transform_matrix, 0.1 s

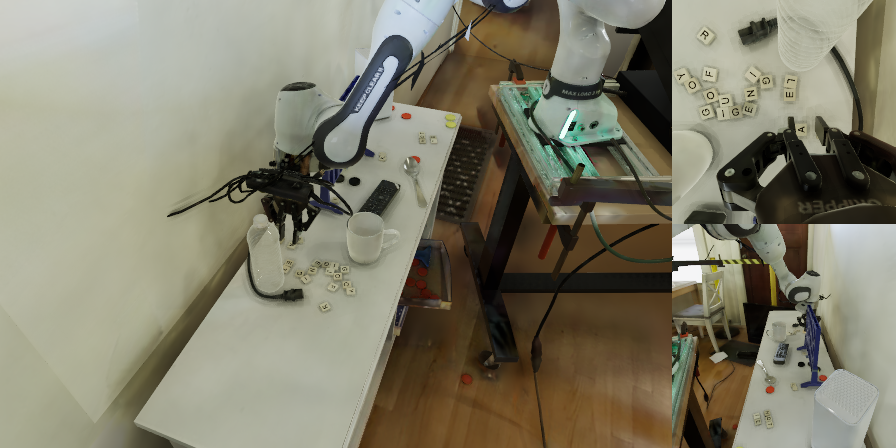R 683 296 44, 11 25 -96, 94 -34 1, 32. Camera 566 1070 825, 1 -72 -69, -100 0 -1
matrix: 0.327 0.939 0.107 0.683 0.905 -0.344 0.250 0.296 0.272 0.015 -0.962 0.044; gripper: 0.032

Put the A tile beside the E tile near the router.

matrix: 0.330 0.939 0.092 0.681 0.909 -0.343 0.238 0.294 0.255 0.006 -0.967 0.033
